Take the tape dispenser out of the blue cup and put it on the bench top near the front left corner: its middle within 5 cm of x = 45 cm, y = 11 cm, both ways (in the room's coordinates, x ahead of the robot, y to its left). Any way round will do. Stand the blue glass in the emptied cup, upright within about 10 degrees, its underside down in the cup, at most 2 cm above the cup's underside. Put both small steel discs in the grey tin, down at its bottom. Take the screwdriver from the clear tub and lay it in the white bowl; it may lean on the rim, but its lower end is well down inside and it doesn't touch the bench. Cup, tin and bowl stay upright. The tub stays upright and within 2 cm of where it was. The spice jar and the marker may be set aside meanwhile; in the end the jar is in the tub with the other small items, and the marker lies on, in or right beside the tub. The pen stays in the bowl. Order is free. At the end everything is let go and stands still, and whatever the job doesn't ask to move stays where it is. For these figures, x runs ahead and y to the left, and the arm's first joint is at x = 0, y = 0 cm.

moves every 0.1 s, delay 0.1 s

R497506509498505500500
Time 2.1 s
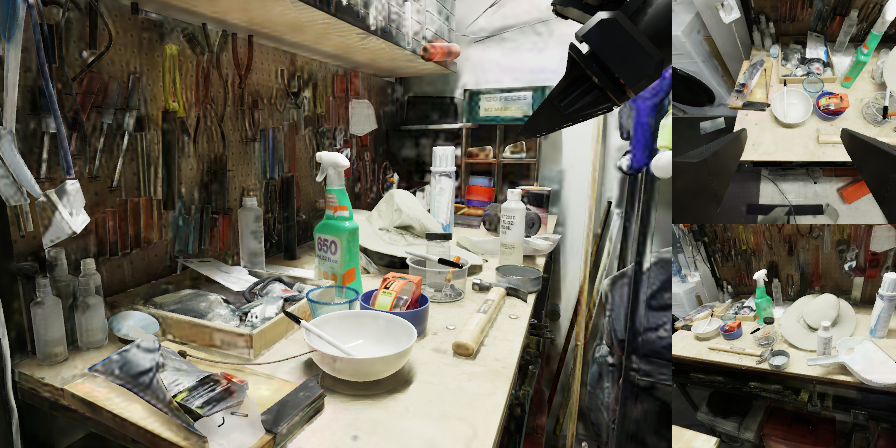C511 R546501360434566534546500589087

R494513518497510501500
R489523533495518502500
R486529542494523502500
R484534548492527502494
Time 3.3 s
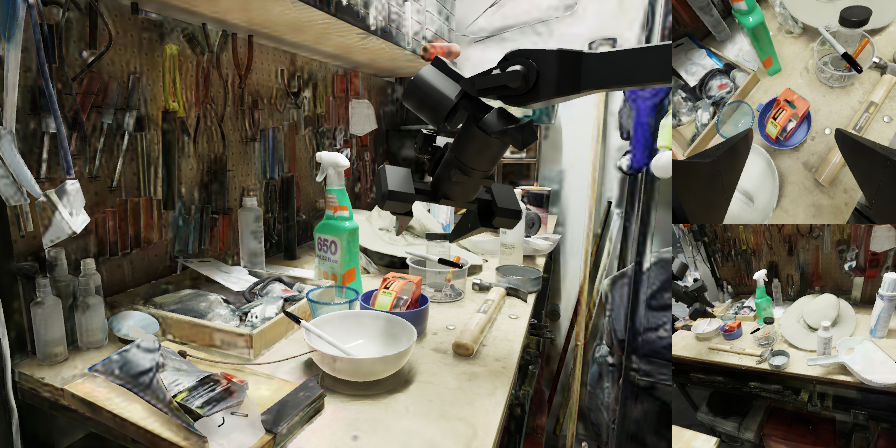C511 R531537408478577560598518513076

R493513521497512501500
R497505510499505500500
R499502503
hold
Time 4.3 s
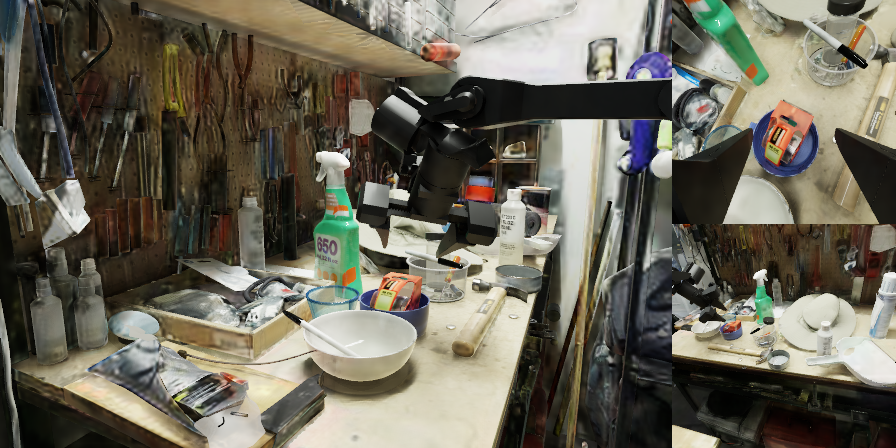C511 R529543415487579560598519497076

R496531519501503502500
R496532520501503501500
R496524517
R497518514
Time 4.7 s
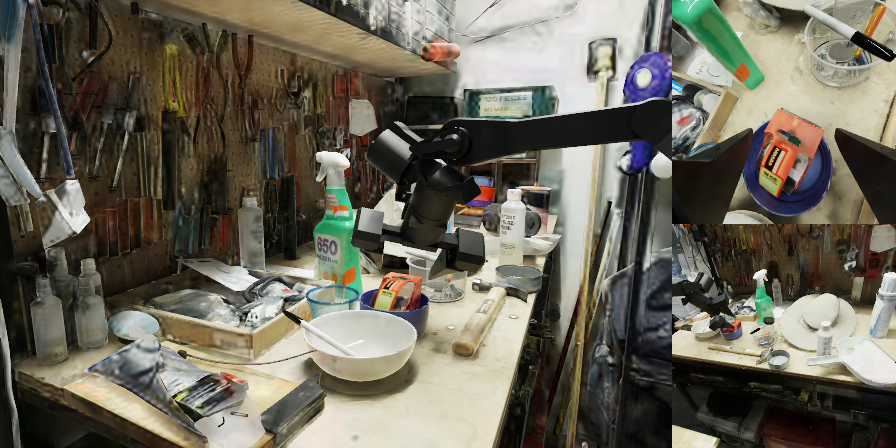C511 R528554422488578561598520494076

R498508507500500500460
R499502502500500500460
R499500500500500500474
R499500500500500500482
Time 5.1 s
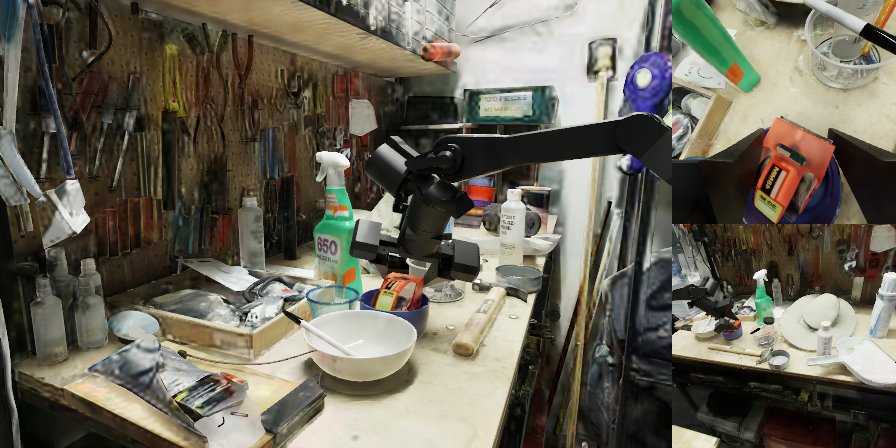C511 R527558425488578561598520493055

R500501500500500500482
R500501500500500500482
R501491500500500501490
R501480499
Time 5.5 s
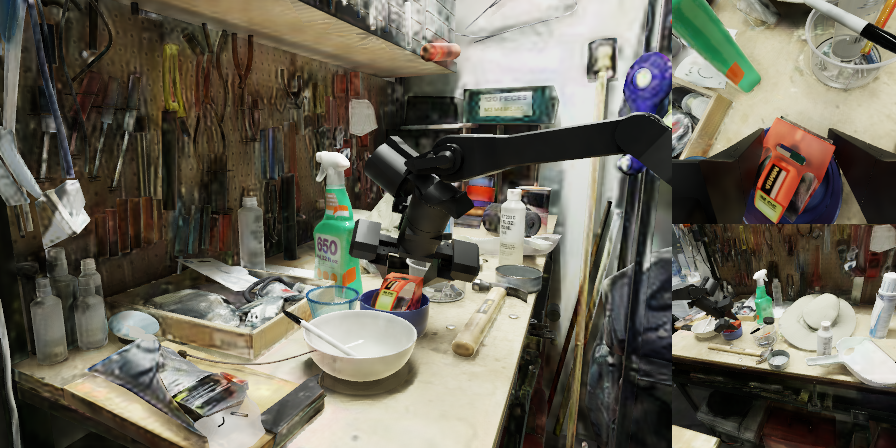C511 R527558425488578561598520493055

R503468497502500503490
R505461494504500504490
R506468494503500504490
R504477495502500503490
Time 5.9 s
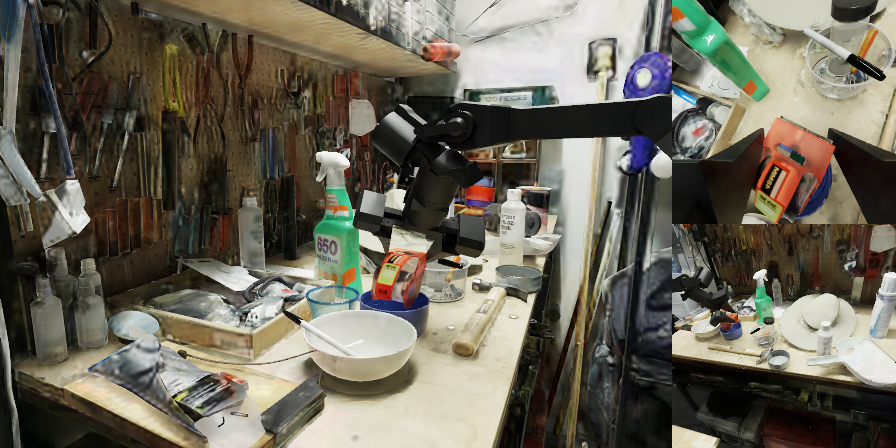C511 R528546424485576563597524494055

R502489498
R500496499
hold
hold
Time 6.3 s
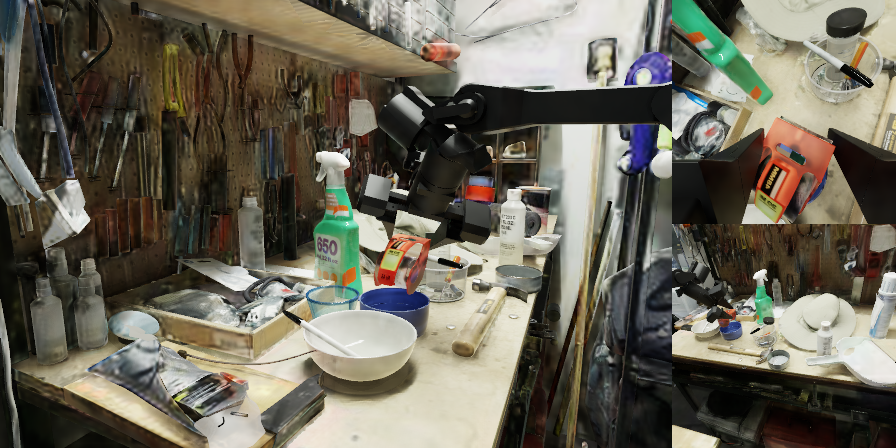C511 R529542423484575564596526494055

R499498489498500501490
R497496478497500502490
R495495460494500503490
R493494448492499503490
R493496440491499504490
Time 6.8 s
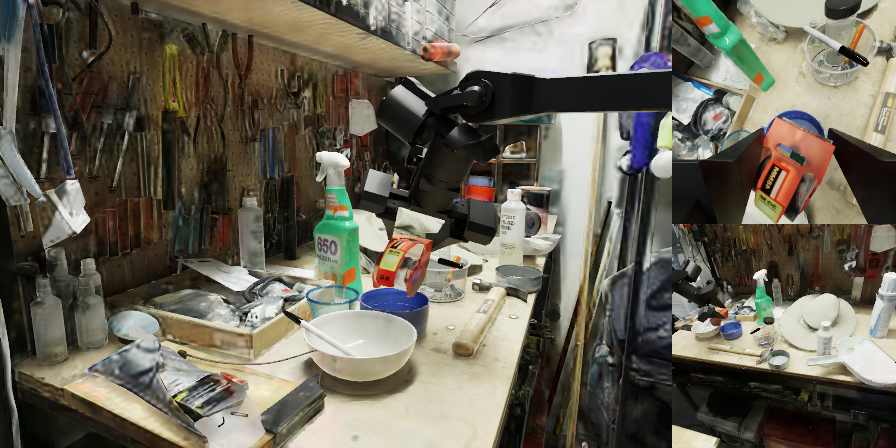C511 R528540412482578560596528493055

R492498437490499505490
R493501437490500505490
R493502436490500505490
R492510437490500505490
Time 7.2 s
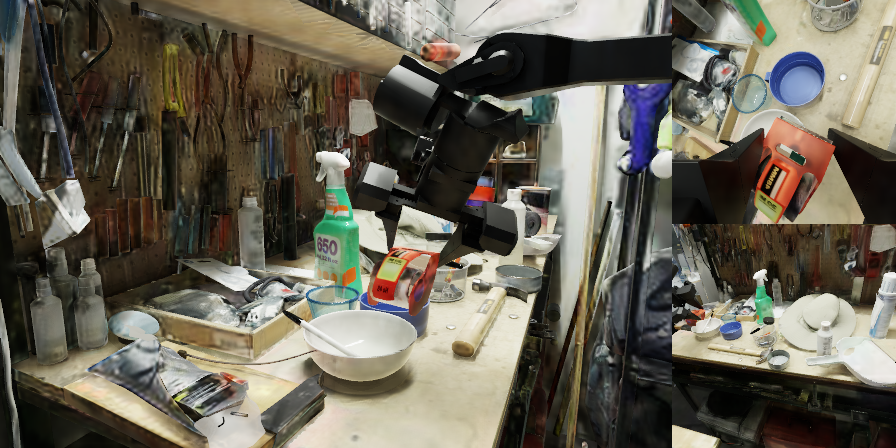C511 R525539387477584550594532489055

R492516439490500505490
R493531447492499504490
R494542453493499503490
R495545468495500503490
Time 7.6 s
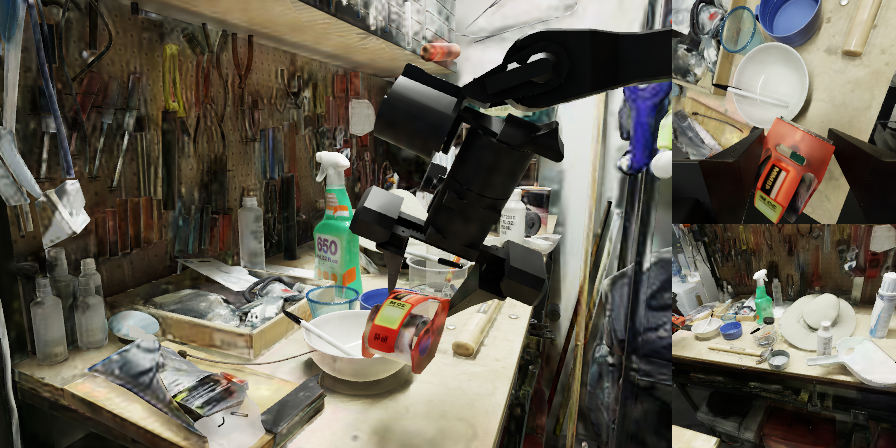C511 R522547363472587540592536485055

R496541479496500502490
R498530491
R499520497
R499509500500500500521
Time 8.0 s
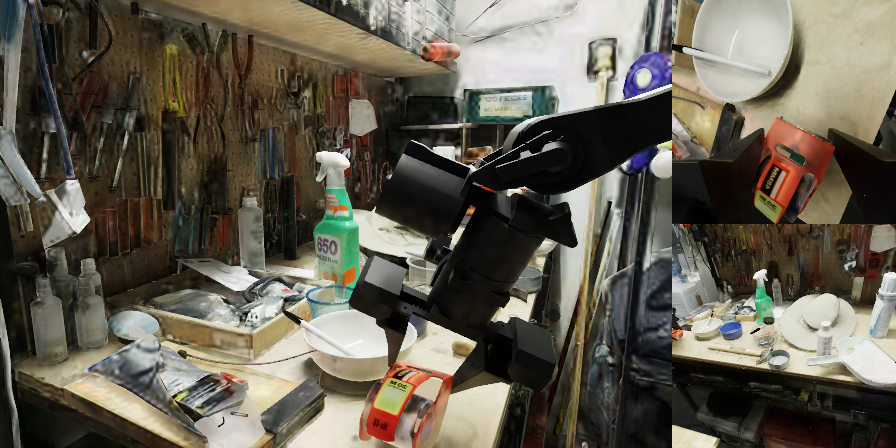C511 R521562356470589536591537483055

R499503500500500500521
R500500500500500500518
hold
hold
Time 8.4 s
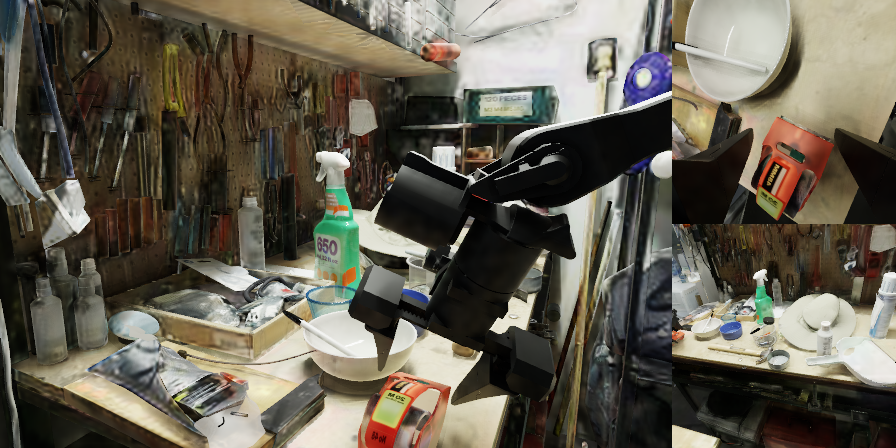C511 R521563356470589536591537483075

hold
R503490496
R506479493
R503465500505495498495
R498459508510490495495
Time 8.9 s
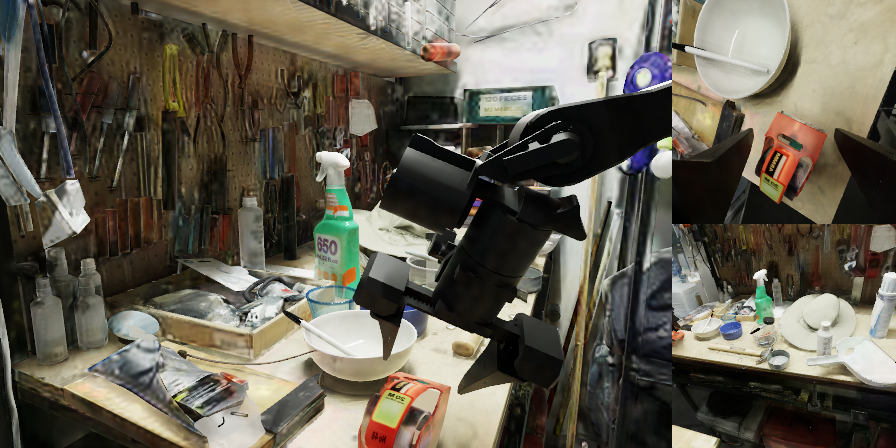C511 R522558354471589536592537484073

R486472528517482490488
R476489543521476487491
R471498550523474486487
R470496549523474486493
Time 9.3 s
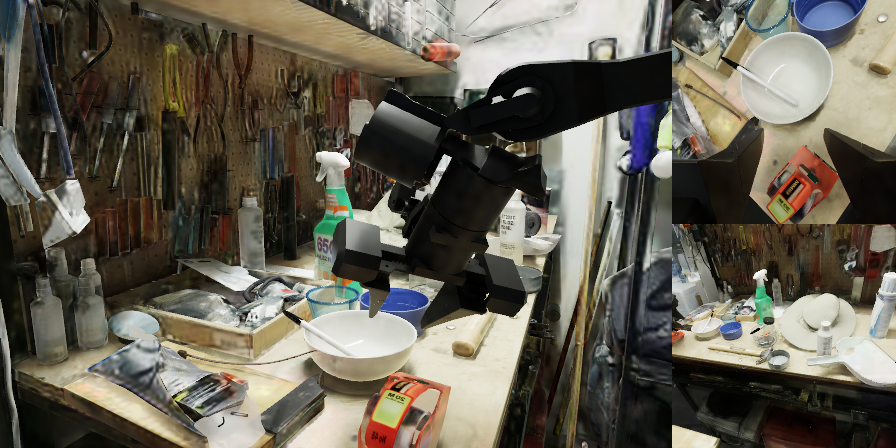C511 R516549367471583547596524517054

R470494549524474486485
R471495548523473486495
R473496545522476487487
R475496541521478488500
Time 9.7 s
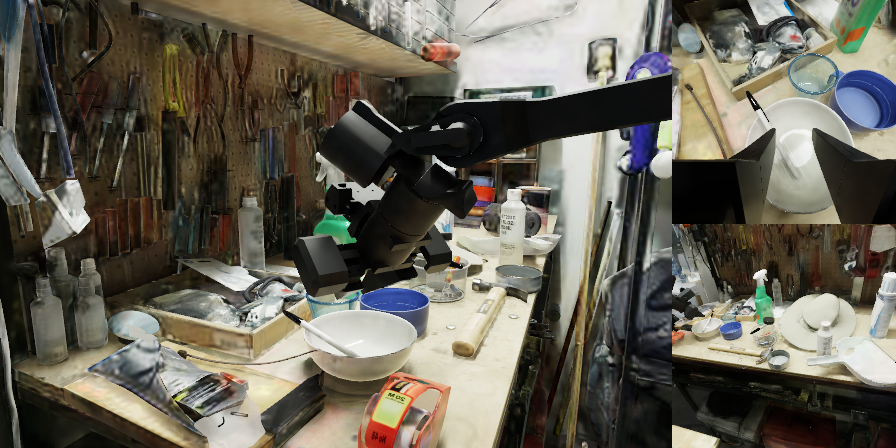C511 R504548387465573559583496555034

R481496530515484492492
R487497521510489494500
R493498509505495497500
R497499502
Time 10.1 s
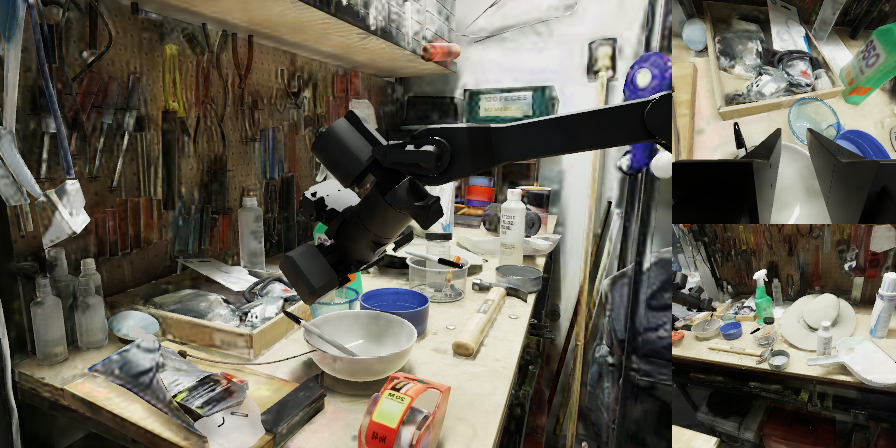C511 R497548399459566563568477569025

hold
hold
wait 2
R496508506
R493516512500501500500
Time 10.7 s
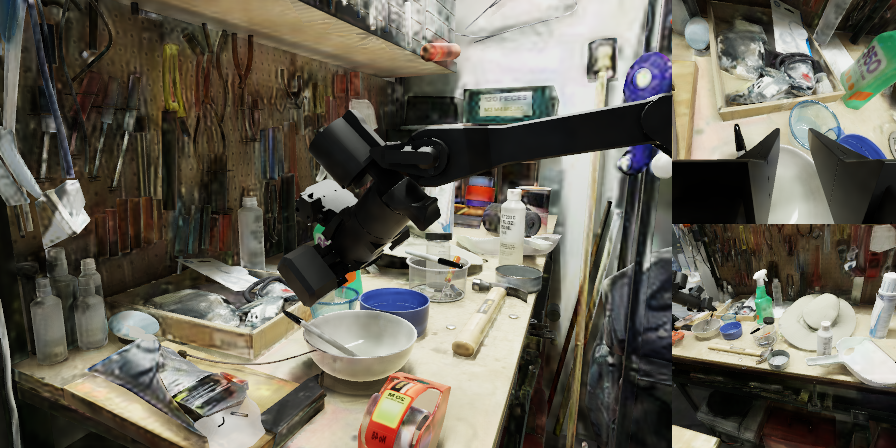C511 R496548399458566563567476570026

R489523517
R488526520501501500500
R489519516
R491513512
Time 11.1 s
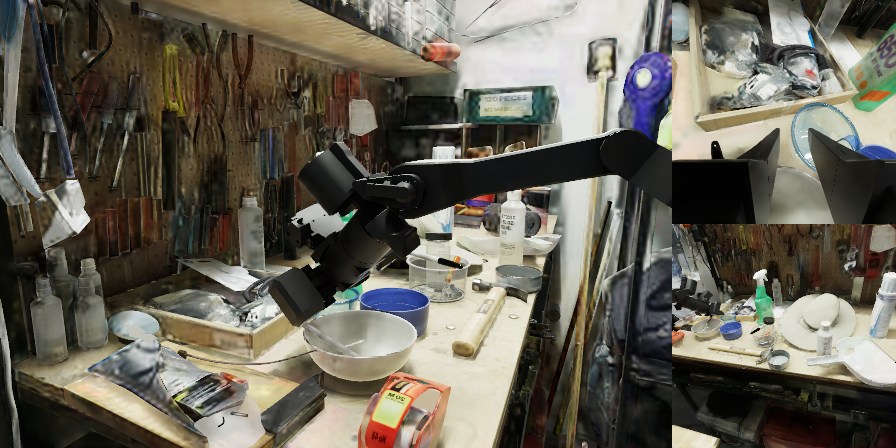C511 R492557406460565564569475568026

R495505505500500500475
R498501501500500500475
R500501499500500500489
hold
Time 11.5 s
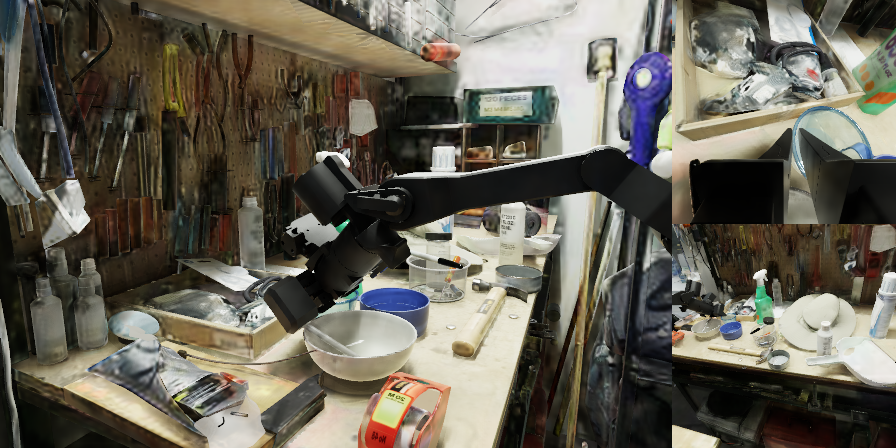C511 R491559408460565564569475568005

hold
hold
hold
R501487500501500502496
R501475500
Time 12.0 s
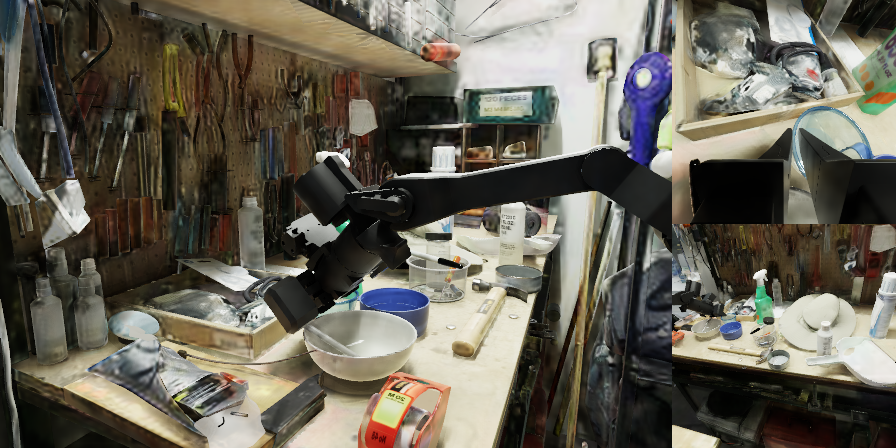C511 R491559408460565564569475568005

R508455500502496503496
R515441500503493504496
R533449501503483501496
R547461501503474497496
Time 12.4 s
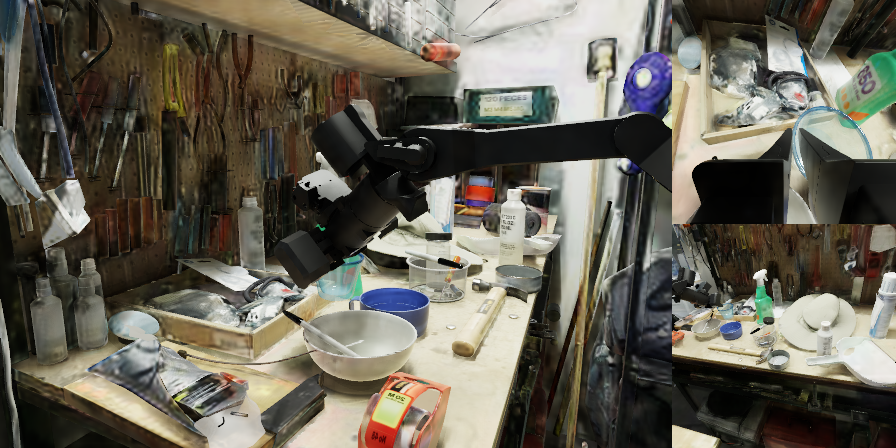C511 R495542408452562562564476573005

R552491502502471495496
R549513501502472494496
R534523500501480495496
R520521500500488498496
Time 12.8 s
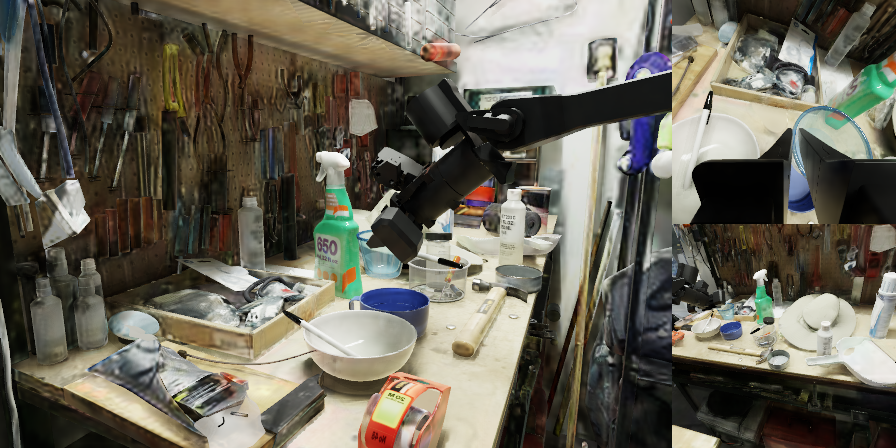C511 R514539409436565541532474591005

R508509500501496500496
R502502500
R500497500
R499498499
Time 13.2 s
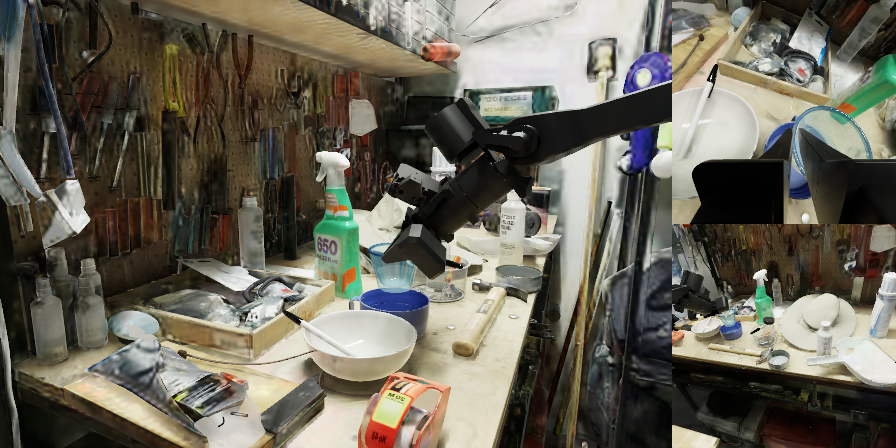C511 R517543409434566537526474593005

R500498500
hold
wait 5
R500510500
R500521500
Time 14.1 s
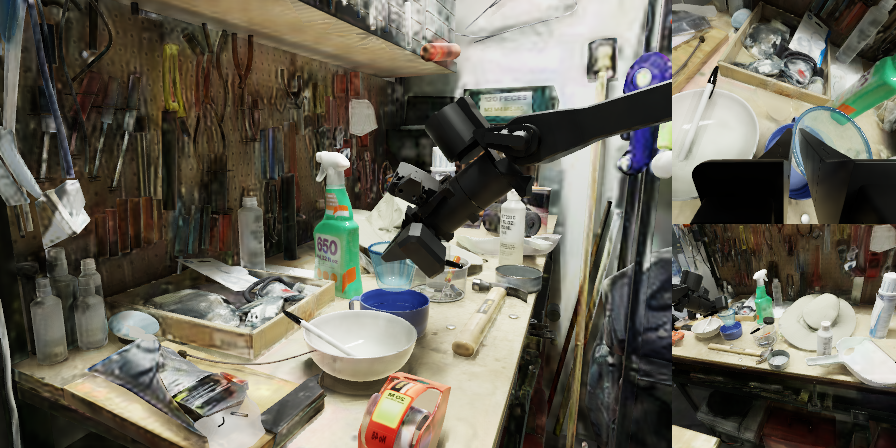C511 R517543409434565537526473593005

R500532500
R499536501
R499529501
R500519501
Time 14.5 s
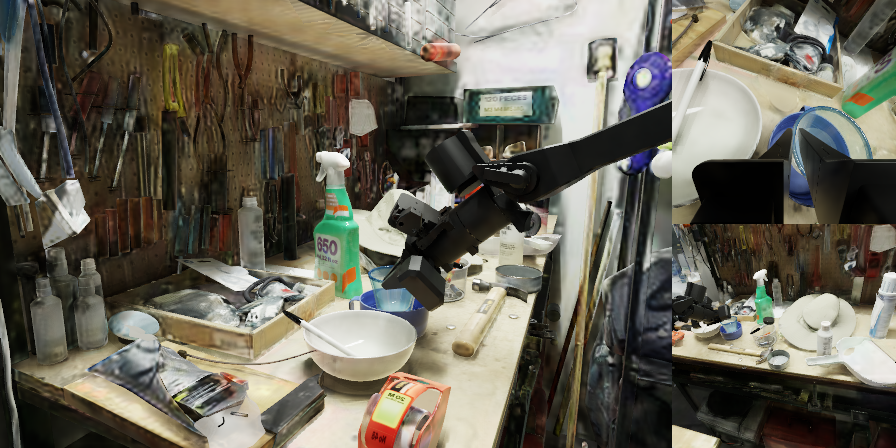C511 R517555408434565537526473593005

R500509500500499500514
R500504499500499500511
R500501500500500500510
R500502499
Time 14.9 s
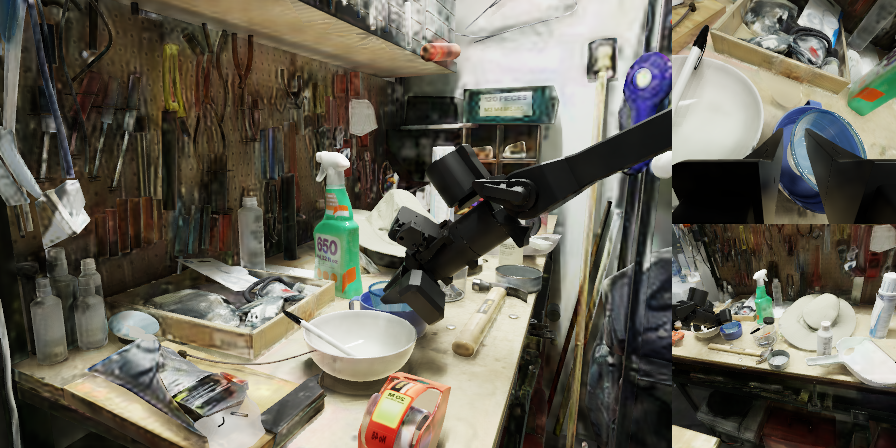C511 R517557409433564537525473593016

R500503499
R501503500
hold
hold
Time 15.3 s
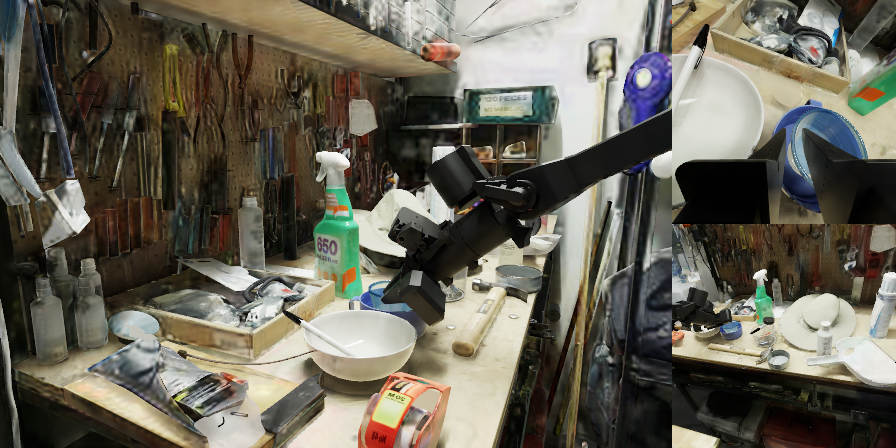C511 R517558408433564537525473593015

R506492496
R512483493
R519476508498511502505
R524476523496522504505
R522483538495531506500
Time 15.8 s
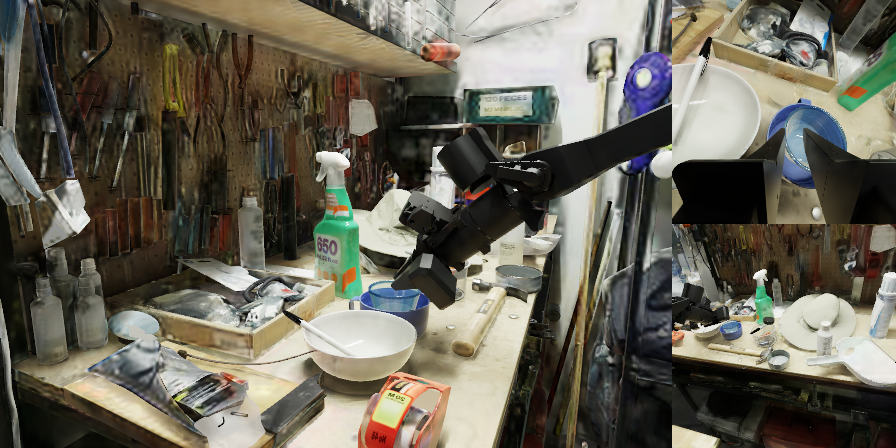C511 R522551410436564542533474591018

R519488545496534507500
R517492548496536507500
R517493547495536507500
R515493543495533506500
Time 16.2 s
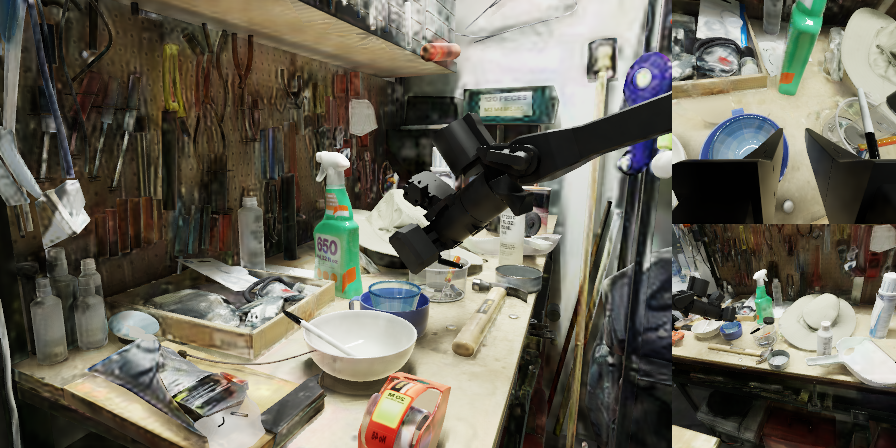C511 R530547427457563565573482566020

R515495539496530506500
R511496529497522504500
R508497520498515503500
R503499509499507501500
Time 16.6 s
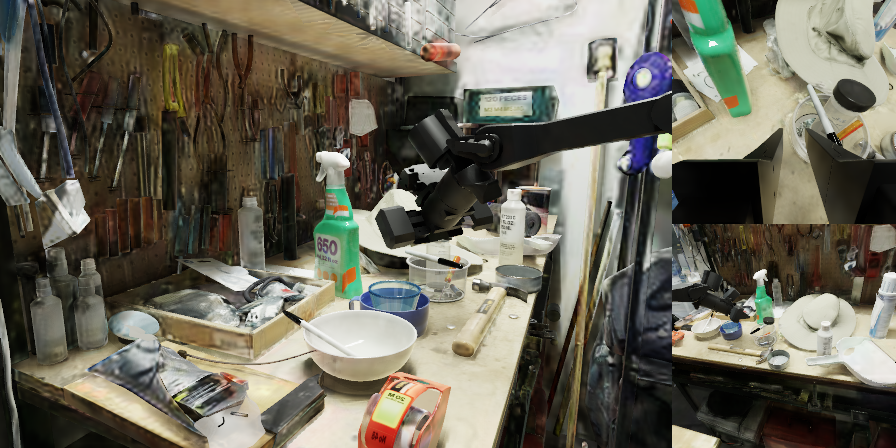C511 R536545441480564574593489534020

R500499503
hold
hold
hold
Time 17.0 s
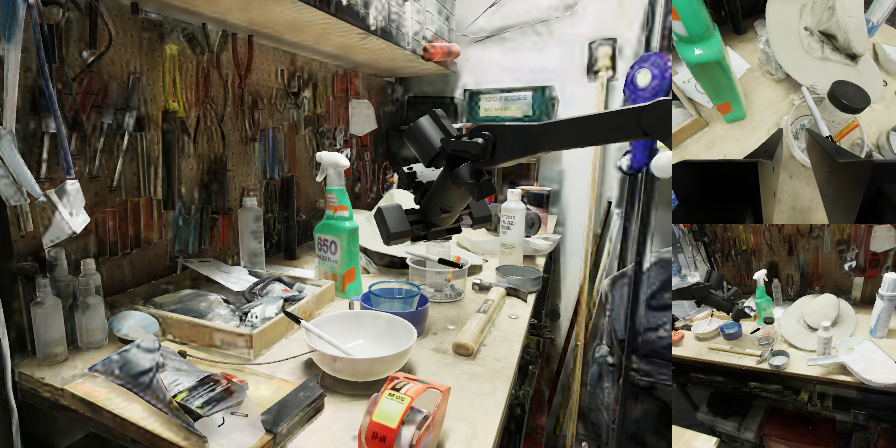C511 R536545442483564574595490531020

R499509506
R497519512
R496527518
R495531521
R496523518
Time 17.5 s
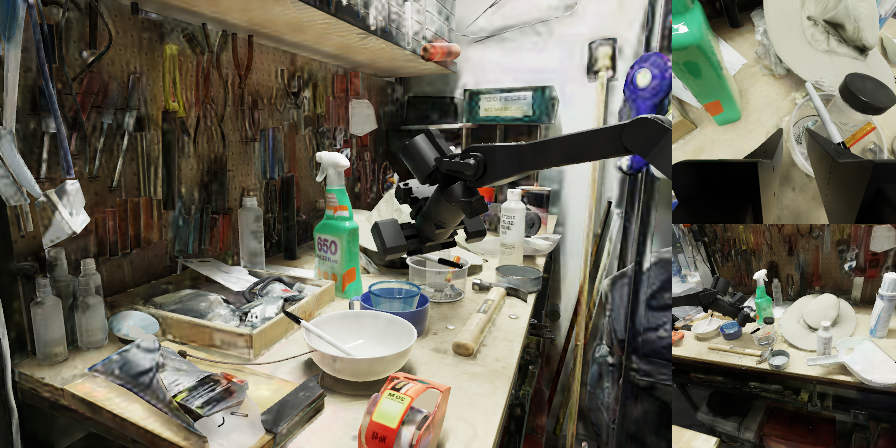C511 R535553447483565574595490531020

R497514515
R499505508500500500480
R499501502500500500480
R500501500500500500495
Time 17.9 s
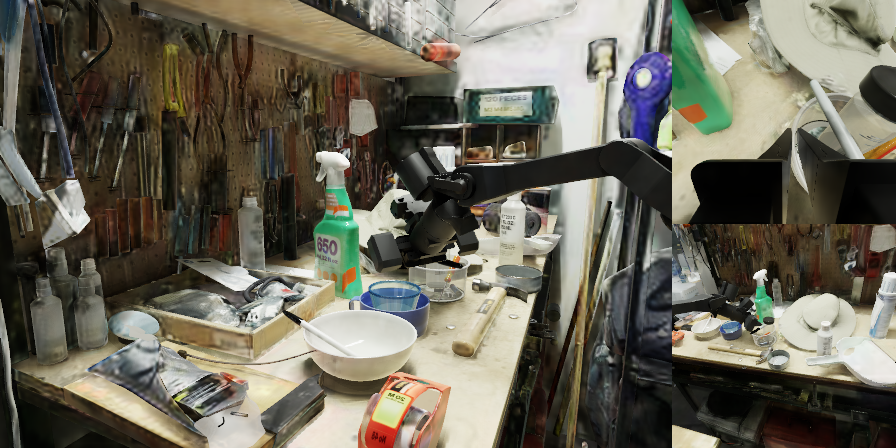C511 R534559452483565574595490530004

hold
hold
hold
R501500497500493500499
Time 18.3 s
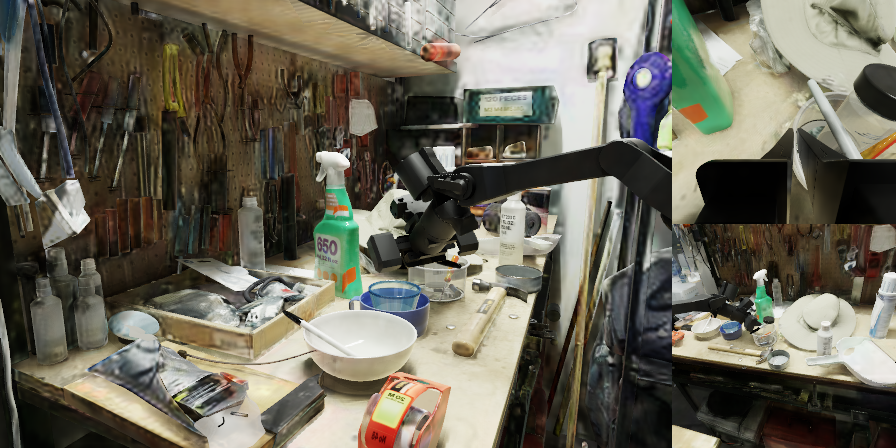C511 R534559452483564574595490530002

R502500493501485499499
R503501490501478499499
R504500490501476499499
R505501489500475498499
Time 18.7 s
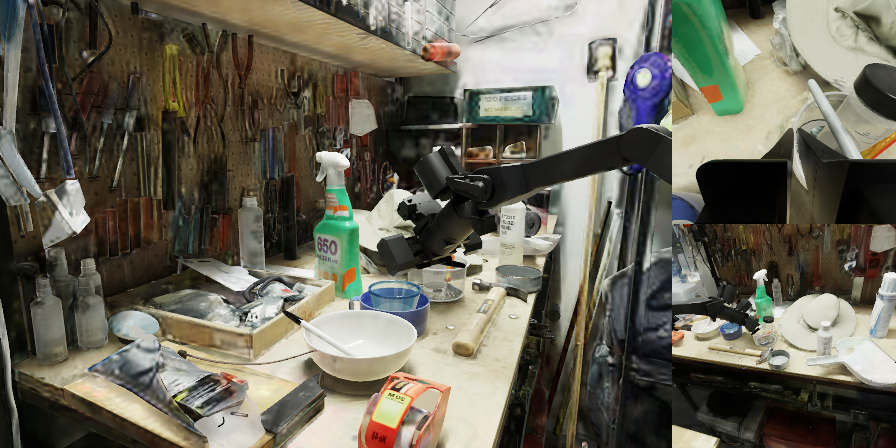C511 R534559449467564569586491550002

R505501489501475498499
R506501490501475498499
R507502491501475498499
R507501492500479499499
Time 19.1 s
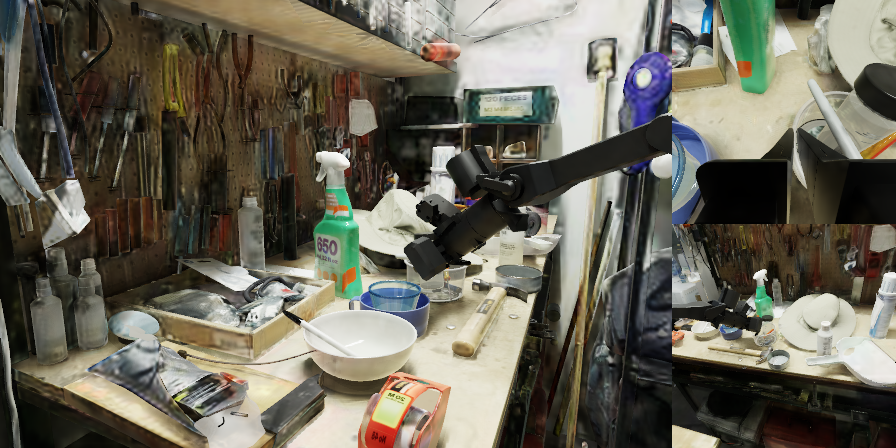C511 R536559445445565553563490577002

R507501494500483499499
R504500497500491500514
R501500499500497500513
R499501500500500500512
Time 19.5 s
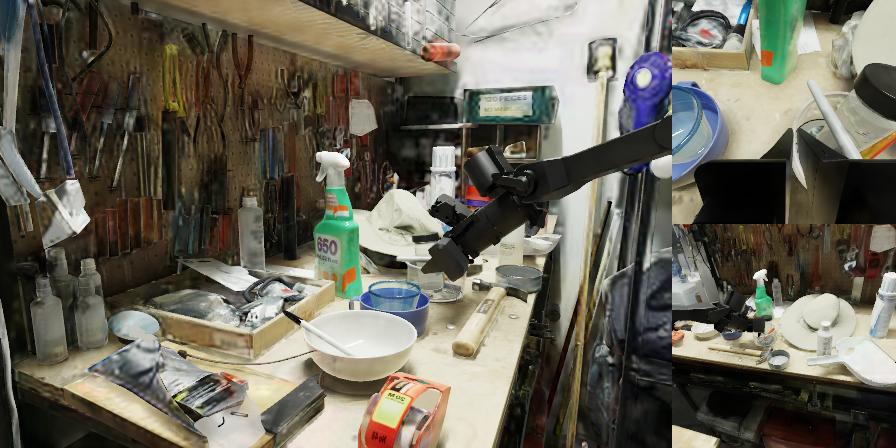C511 R538558443436565541547491588011

hold
hold
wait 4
R506489497
R512479494500502500500
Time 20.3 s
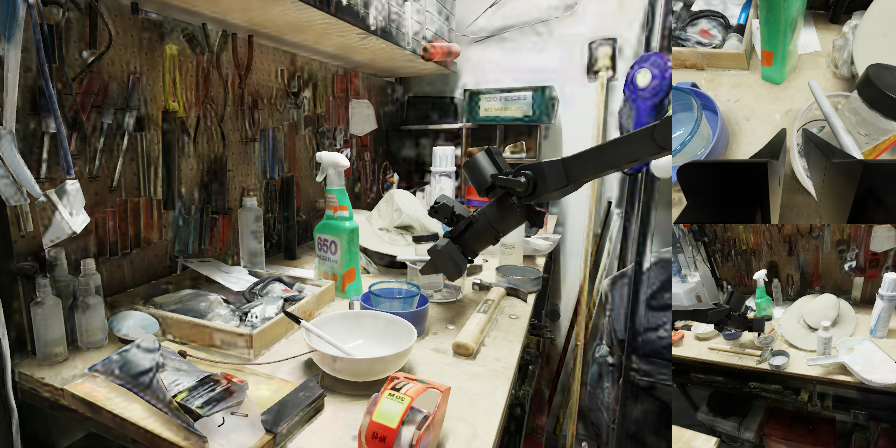C511 R538558443436565541547491588014

R517467502499514503525
R519460512498525505525
R517461520497531506532
R513465521497530506517
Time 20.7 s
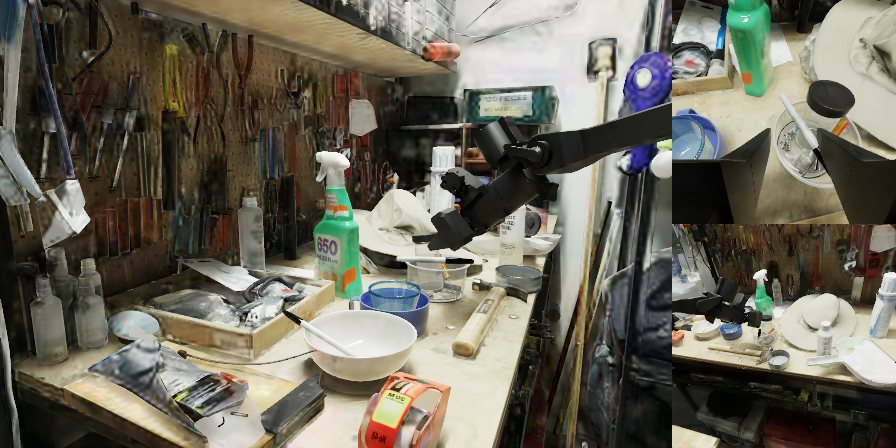C511 R545545446445563555567494574046

R509476516498523505517
R507484511498516504506
R503493505499507502505
R502498502
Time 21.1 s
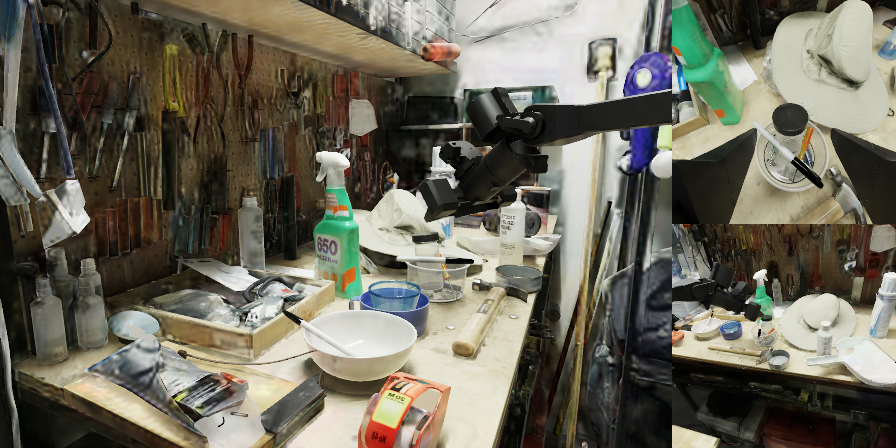C511 R548536451460562567585499552069

hold
hold
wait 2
R496508504500500499500
R492516509
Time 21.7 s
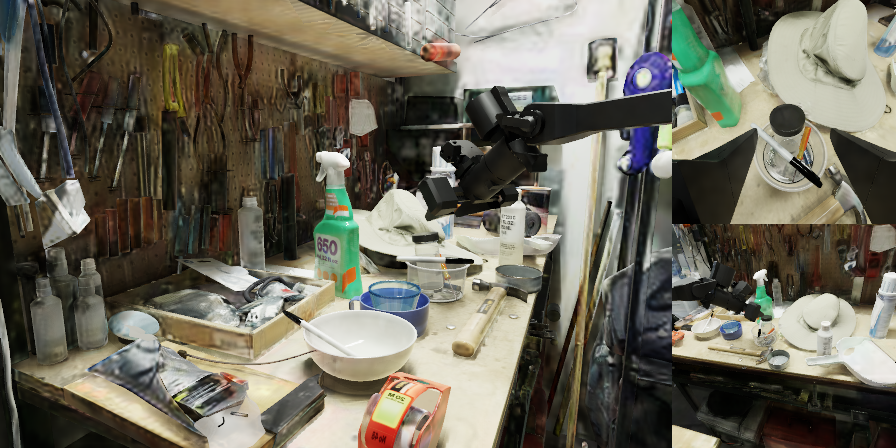C511 R548537452460562567586499551068

R487523515500499498500
R485527519
R488520517
R491514514
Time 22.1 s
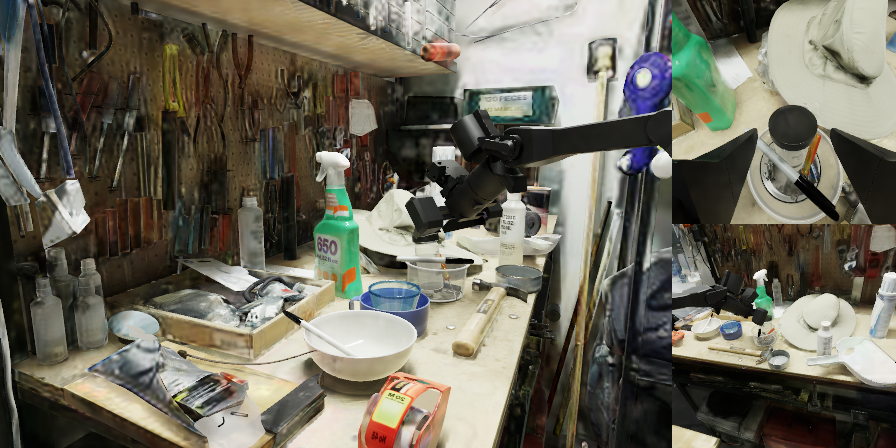C511 R543546458461564567585498552068

R496505508500500500462
R499501503500500500462
R500499500500500500477
R500500500500500499486
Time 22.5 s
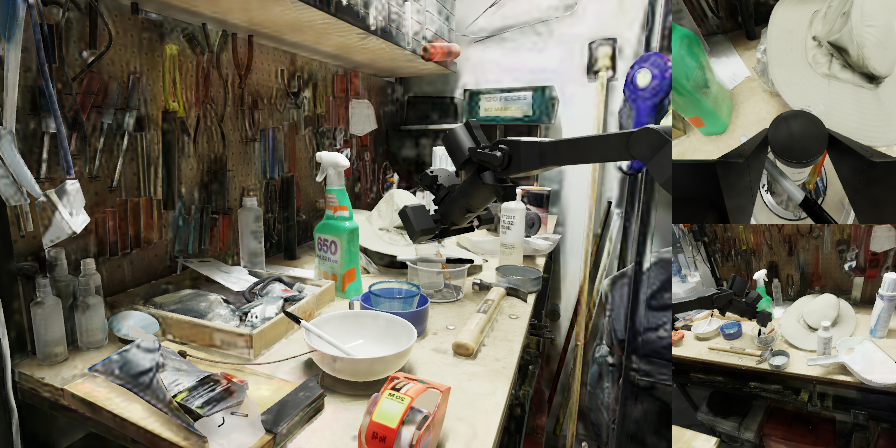C511 R542549460461564566585498552045

R500500500500500500486
R500499500500500500486
hold
hold
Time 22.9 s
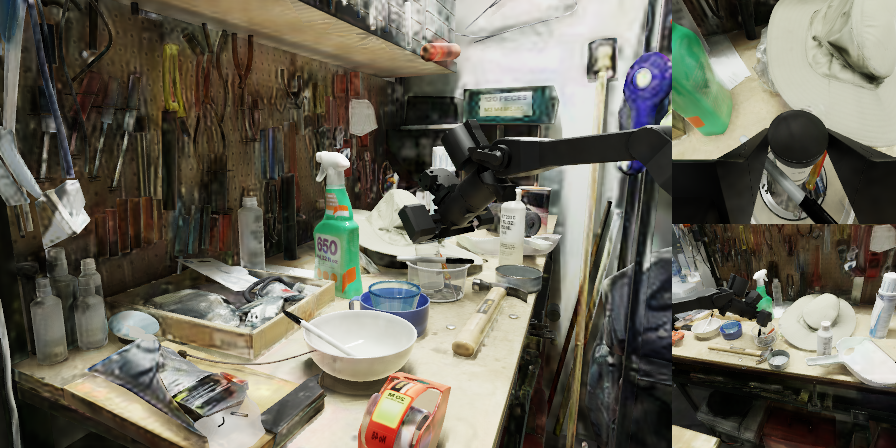C511 R542549460461564566585498552045

hold
hold
R500494497502500501490
R501488495503500503490
R502490490506499505490
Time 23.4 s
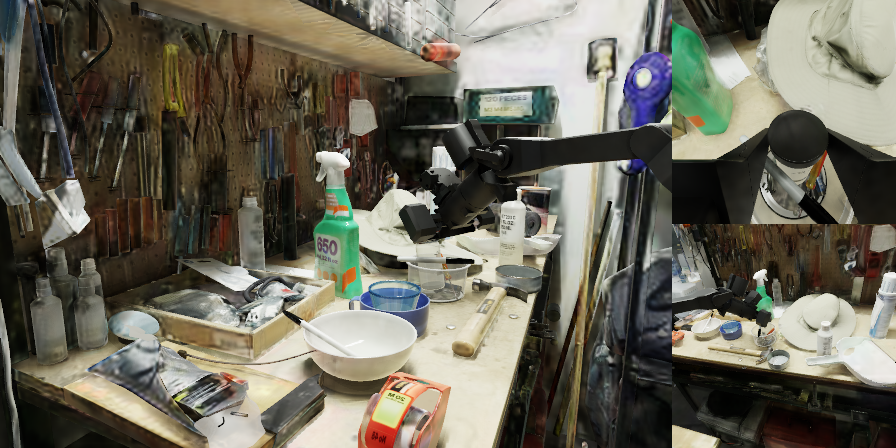C511 R542548460461563567585497552045

R503492487508499506490
R502492487507499506490
R502487488506499505490
R502471493504500503490
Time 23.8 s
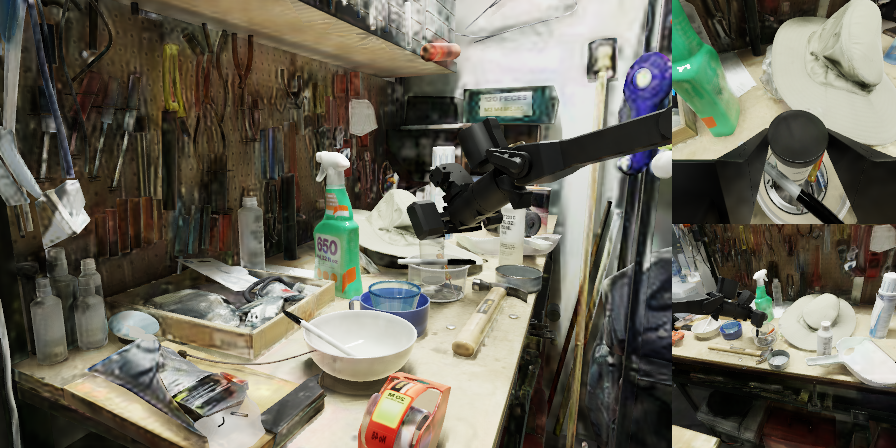C511 R543544455456554572585498553045

R502456499
R484458486500496500490
R467468472500492500490
R452484460500489500490
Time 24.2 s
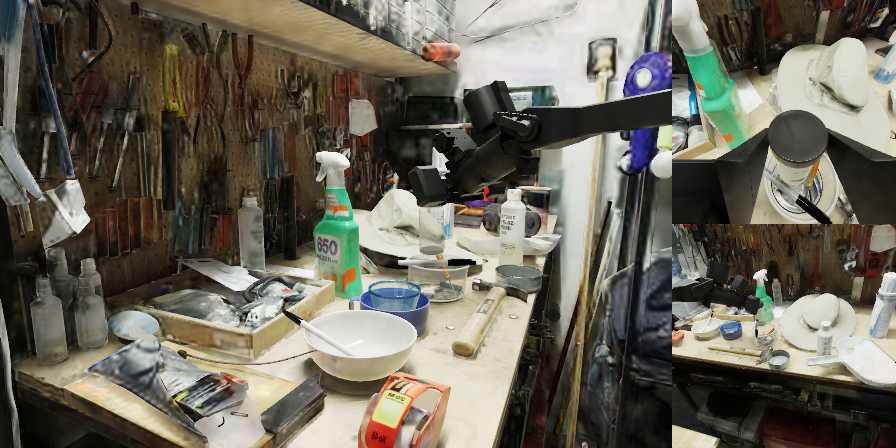C511 R540529452453551572583499555045

R448493457500488500490
R448497456500488500490
R447499456500488500490
R447504457500488500490
